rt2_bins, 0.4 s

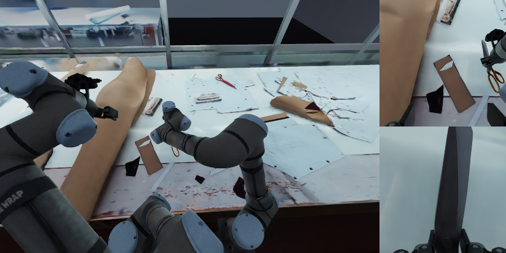R 583 78 74, 0 0 -100, 21 -98 0, 32. L 372 313 515, 46 -1 -89, 1 -100 2, 88. Camera -57 -1 961, 64 -4 -77, -6 -100 1

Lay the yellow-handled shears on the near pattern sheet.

0 124 84 128 128 128 128 255 128 128 128 128 128 128 0
